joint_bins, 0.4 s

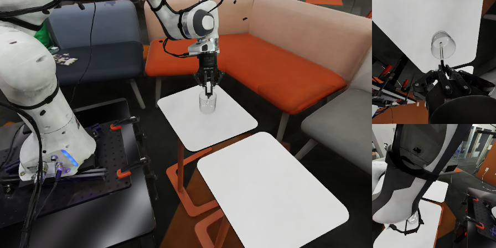R joints 32 42 -10 -105 -14 131 140, 545 159 135, -12 -37 -92, 95 -31 0, 18. Camera 221 -540 703, 21 68 -70, 94 -34 -5

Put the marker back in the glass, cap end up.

128 135 129 134 128 128 129 0
